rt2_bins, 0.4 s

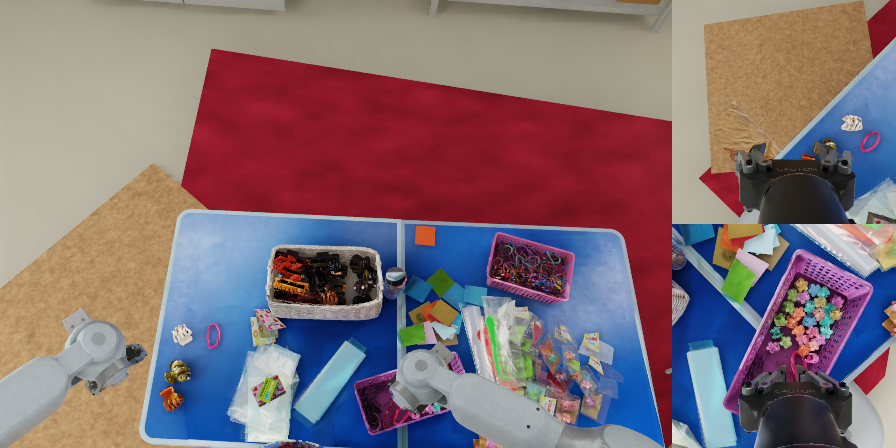R 292 -191 51, 0 0 -100, -67 -75 0, 16. L 283 414 166, 6 16 -98, 73 -68 -7, 80. Camera 50 -28 1434, 44 1 -90, 8 -100 2

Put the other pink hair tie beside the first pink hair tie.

0 128 127 125 128 128 125 214 128 128 128 128 128 128 53
